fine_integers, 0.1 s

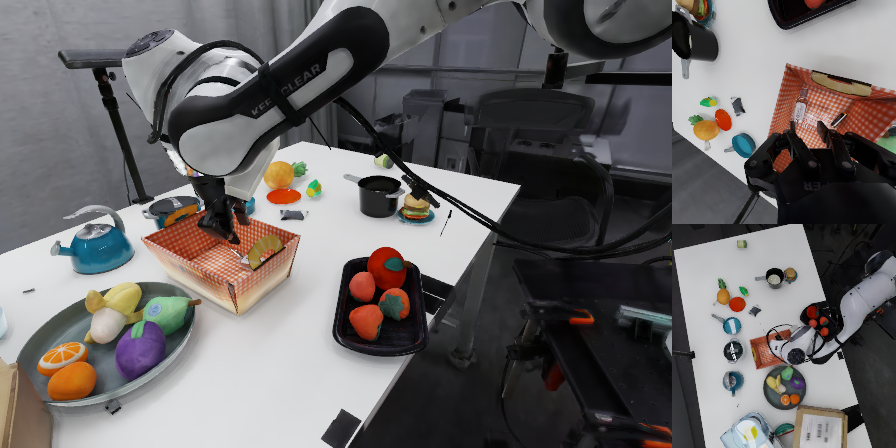R 750 -156 121, -6 -33 -94, 12 93 -34, 43. Camera 487 398 459, 12 -86 -49, -99 -13 -2
74978,-15603,12089,-2007,-30533,5260,4338

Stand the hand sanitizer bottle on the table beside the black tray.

76170,-16289,9774,-1920,-30802,5259,4314
